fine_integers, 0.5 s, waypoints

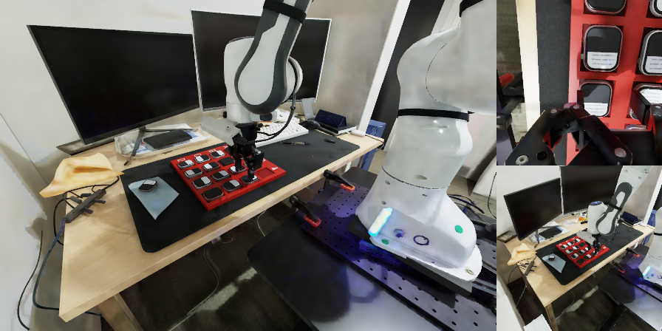R 365 131 41, 0 -1 -100, 100 -8 0, 58. Camera -3 475 368, 61 -60 -52, -70 -72 1
36524,13090,4100,23058,21260,-123,5839

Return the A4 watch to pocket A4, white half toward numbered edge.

48820,29391,6090,18379,25507,31,6643
